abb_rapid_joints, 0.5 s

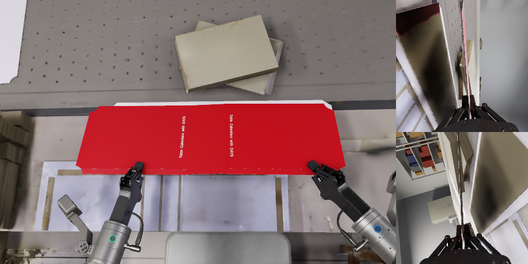R joints -44 19 13 -119 116 40 -4, 324 -180 106, 77 60 -21, -28 1 -96, 2. L joints 54 8 -2 -132 -98 8 4, 323 189 104, 94 -20 -28, 28 0 96, 2. Camera 154 -3 864, 31 8 -95, 2 -100 -8
T_ROB_R: MoveAbsJ [-44.4,18.7,12.8,-119.1,116.0,39.7,-4.4], vmax, fine, tool0;
T_ROB_R: g_MoveTo 2.1;
T_ROB_L: MoveAbsJ [54.2,7.5,-2.1,-132.2,-98.0,8.1,4.0], vmax, fine, tool0;
T_ROB_L: g_MoveTo 2.1;

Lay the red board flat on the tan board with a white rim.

T_ROB_R: MoveAbsJ [-35.0,20.7,10.6,-106.3,114.4,41.9,-1.9], vmax, fine, tool0;
T_ROB_R: g_MoveTo 0.0;
T_ROB_L: MoveAbsJ [43.7,8.9,4.0,-121.6,-96.8,4.1,3.7], vmax, fine, tool0;
T_ROB_L: g_MoveTo 0.0;
